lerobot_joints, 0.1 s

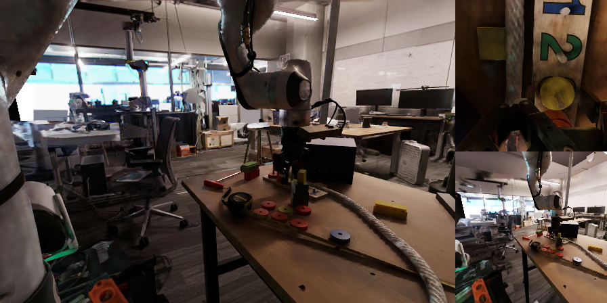R joints 0 34 9 -102 -6 135 -71, 654 89 25, 0 0 -100, -99 14 0, 48. Camera 65 -296 269, 64 74 -22, 76 -65 -2
{"j1.pos": -0.4, "j2.pos": 33.7, "j3.pos": 8.9, "j4.pos": -102.0, "j5.pos": -6.1, "j6.pos": 135.2, "j7.pos": -71.1, "grip.pos": 58}

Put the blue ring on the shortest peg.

{"j1.pos": -0.9, "j2.pos": 29.3, "j3.pos": 9.3, "j4.pos": -104.2, "j5.pos": -5.3, "j6.pos": 133.0, "j7.pos": -71.4, "grip.pos": 58}
